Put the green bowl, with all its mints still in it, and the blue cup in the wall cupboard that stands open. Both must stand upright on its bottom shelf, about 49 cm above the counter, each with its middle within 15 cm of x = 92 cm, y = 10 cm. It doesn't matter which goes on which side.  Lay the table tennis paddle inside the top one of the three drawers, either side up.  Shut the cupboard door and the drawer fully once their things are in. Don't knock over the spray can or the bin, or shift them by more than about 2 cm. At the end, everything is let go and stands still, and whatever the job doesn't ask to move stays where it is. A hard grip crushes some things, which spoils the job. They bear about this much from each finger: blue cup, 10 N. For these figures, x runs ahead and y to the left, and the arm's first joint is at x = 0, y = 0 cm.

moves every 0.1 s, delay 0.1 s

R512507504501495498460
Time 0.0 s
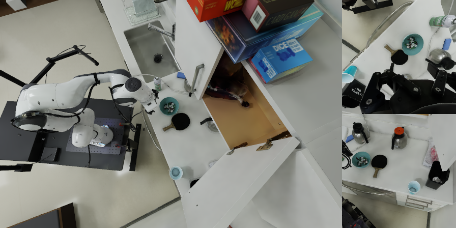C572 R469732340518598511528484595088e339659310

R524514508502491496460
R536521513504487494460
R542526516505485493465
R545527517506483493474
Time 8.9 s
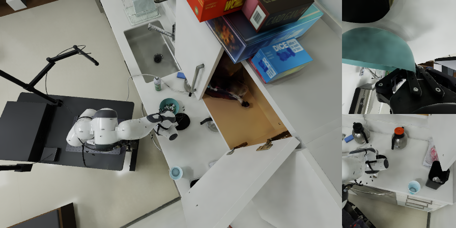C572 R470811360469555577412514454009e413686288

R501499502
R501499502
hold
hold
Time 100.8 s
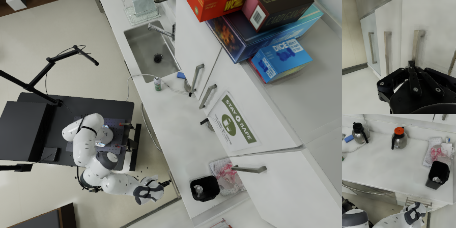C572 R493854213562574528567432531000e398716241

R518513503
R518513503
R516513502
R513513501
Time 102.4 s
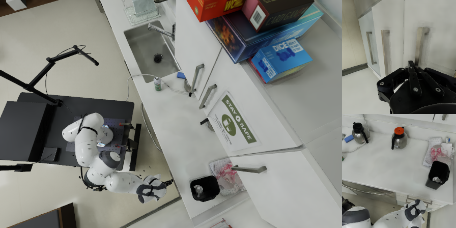C572 R497857214562574526568433529000e400719242

R505501503
R504500503
R504499503
R504499503
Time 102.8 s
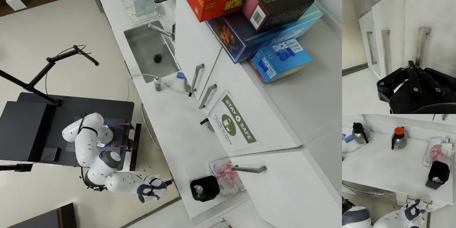C572 R497857214561575526569433529000e401720242

R504499502
R497490499
R490482496
R482471493500499500540
R475459490501499500540
R466444489501499500540
R458434490502498500540
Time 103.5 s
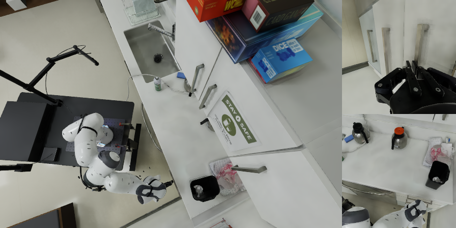C572 R496853211562575524569433529016e399717242

R453438494502498501540
R449446497502498502540
R454464503502498502540
R461480507502497503540
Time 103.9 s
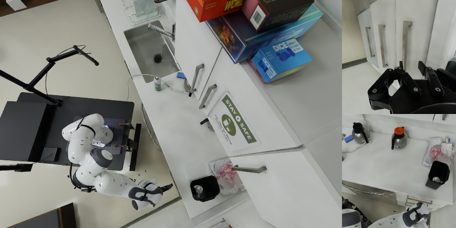C572 R492837206564573524567432529051e394705243

R468491509503497503532
R473496509502498503524
R475497506502498502515
R476497505502498502506
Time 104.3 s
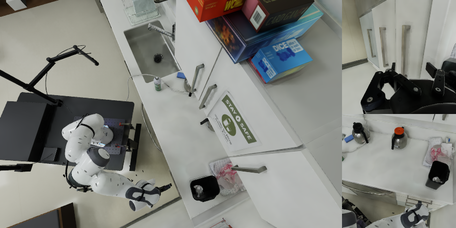C572 R488834207563574525568432529085e391701244

R479496504
R485496503
R492497503
R498499502
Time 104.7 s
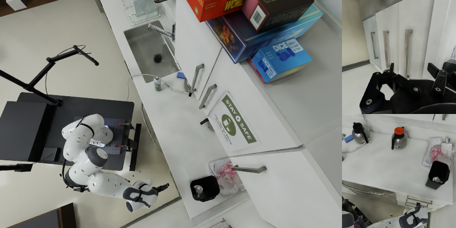C572 R482833207562574527568433529088e390698245

R502501502
R503502500
R503502499
R504502499
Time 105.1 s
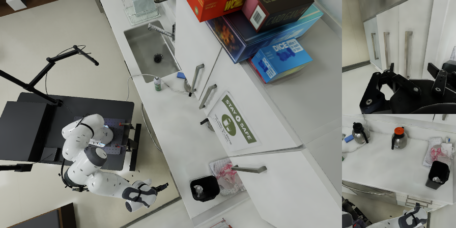C572 R482833208561574527568433529088e389697245

R504502499
R504502499
R503502499
R503502498
R503502498
R502502497
R502502497
R502502497
R502502498
R501502499
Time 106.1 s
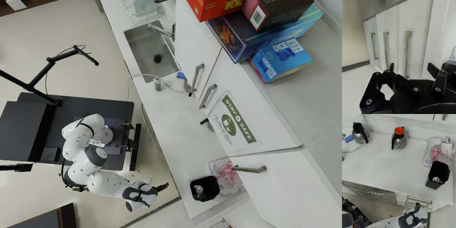C572 R483833208561574527568433529088e389697245

R501502499
hold
hold
hold
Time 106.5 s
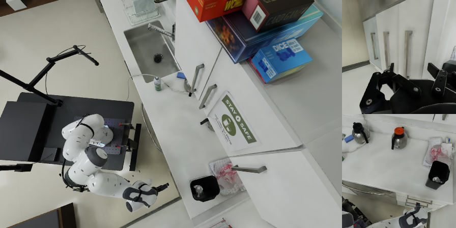C572 R483834208561574527568433529088e389698245

hold
hold
hold
hold
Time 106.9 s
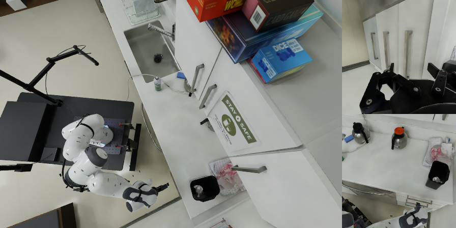C572 R483834208562574527568433529088e390698245

hold
hold
hold
hold
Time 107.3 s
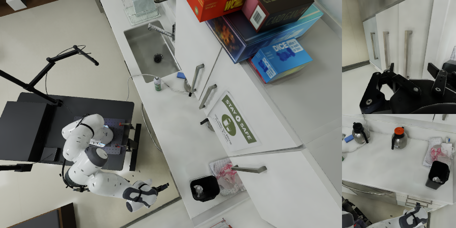C572 R483834208562574527568433529088e390698245

hold
hold
hold
hold
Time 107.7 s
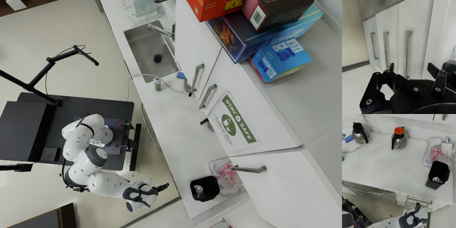C572 R483834208562574527568433529088e390698245

done
